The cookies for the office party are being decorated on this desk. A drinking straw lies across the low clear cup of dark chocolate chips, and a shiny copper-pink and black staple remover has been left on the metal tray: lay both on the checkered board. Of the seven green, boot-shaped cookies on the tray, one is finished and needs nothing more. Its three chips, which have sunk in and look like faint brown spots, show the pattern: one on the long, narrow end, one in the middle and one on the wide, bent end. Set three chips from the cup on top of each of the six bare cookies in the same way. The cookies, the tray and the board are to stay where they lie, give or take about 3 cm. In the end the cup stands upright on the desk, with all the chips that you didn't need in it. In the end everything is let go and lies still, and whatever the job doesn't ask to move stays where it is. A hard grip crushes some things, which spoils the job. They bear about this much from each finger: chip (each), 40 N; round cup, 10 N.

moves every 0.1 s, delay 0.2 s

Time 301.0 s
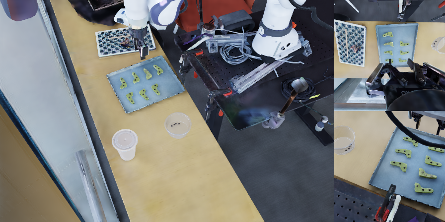C554 R465756513500600498542499409060e557619534

R499492499501504500500
R501494501501503500500
R501495502501503500500
R501495502501503500500
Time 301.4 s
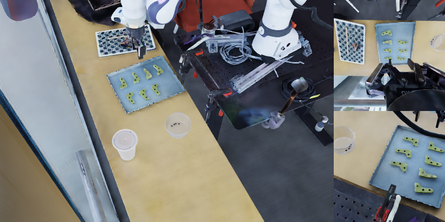C554 R464754512500600499542499409060e557619533

R501495502501503500500
R501495502
R501495502
R501496502
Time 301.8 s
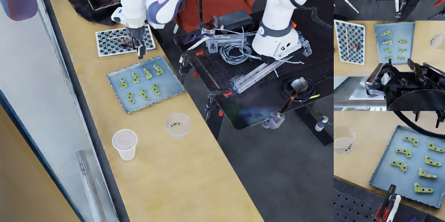C554 R464754512500600499540499408060e557618533

R501498501
hold
hold
R501501501
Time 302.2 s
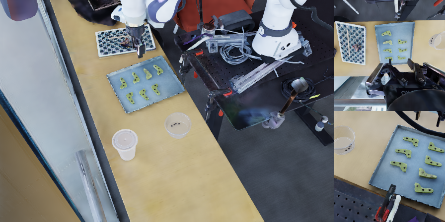C554 R464753512500600499539499408060e558618533

R501501501
R501501501
R501501501
R501501501
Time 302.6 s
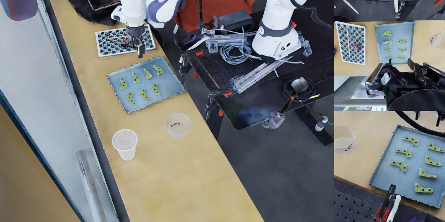C554 R464753512500600499539499408060e558618533

hold
hold
hold
hold
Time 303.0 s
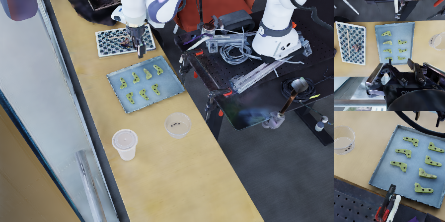C554 R465753512500600499539499408060e558618533

hold
hold
hold
hold
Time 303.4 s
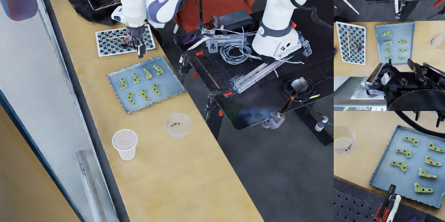C554 R465753512500600500539499408060e558618533

done
